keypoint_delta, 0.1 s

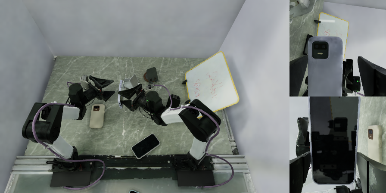R -83 797 480, -78 16 60, 12 99 -11, 76. L -148 785 537, 68 10 73, 1 -99 12, 86. Camera 954, 3 85 52, 100 -4 0

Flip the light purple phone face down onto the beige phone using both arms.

R493477502510479493488449512 L501480504500473488501484513
